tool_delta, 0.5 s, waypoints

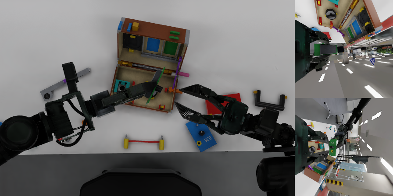R 96 643 115, -91 11 40, 40 -1 92, 32. L 28 650 145, 92 11 37, 14 -99 -6, 48. Camera 843, 2 98 17, 100 -2 0

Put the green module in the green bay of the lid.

R498499523499501501501 L500503501499500500456
